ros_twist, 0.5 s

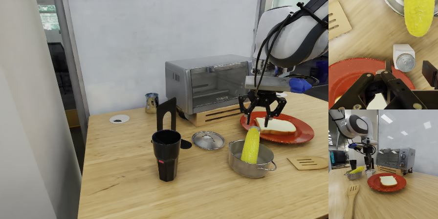R 517 -101 89, 0 -1 -100, 90 43 -1, 51. Camera 308 528 407, 66 -63 -41, -70 -72 -3

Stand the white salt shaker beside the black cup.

twist: {linear: {x: -0.001, y: 0.001, z: -0.025}, angular: {x: 0.00, y: 0.00, z: 0.00}}
gripper: {position: 0.050}
